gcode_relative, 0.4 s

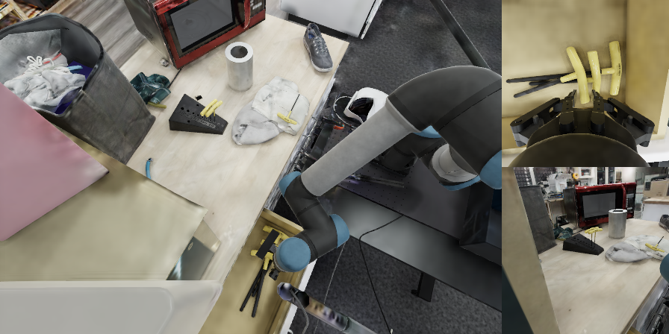R 221 565 -107, -1 0 -100, -13 -99 0, 33. Camera 290 653 798, 19 -35 -92, -88 -47 0

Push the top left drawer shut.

G91 G1 X-3.4 Y-5.9 Z34.5 A-0.1 B-2.1 C1.0 S33.1
